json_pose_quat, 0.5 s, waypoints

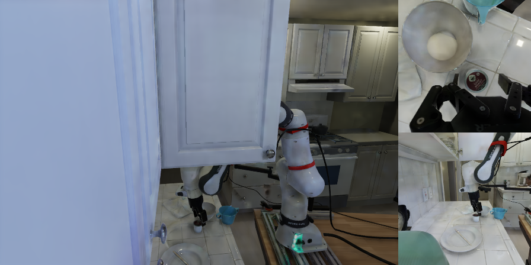R 438 -55 60, -16 -11 -98, -51 86 -1, 78. Camera 411 880 770, 3 -97 -25, -100 -3 0
{"arm": {"position": [0.438, -0.055, 0.060], "rotation": [0.090, 0.261, -0.961, 0.031], "gripper": 0.078}}

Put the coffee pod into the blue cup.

{"arm": {"position": [0.446, -0.053, 0.042], "rotation": [0.084, 0.264, -0.961, 0.022]}}
